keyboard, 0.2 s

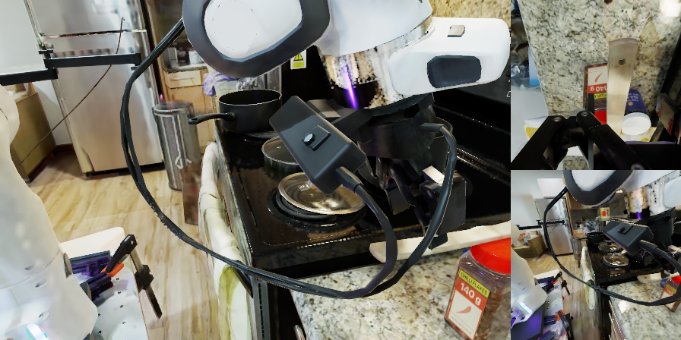R 167 227 308, 34 94 8, -19 -1 98, 62. Camera 416, -3 44 90, 100 7 0

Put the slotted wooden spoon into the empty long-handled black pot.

> d4 f9 w1 x1
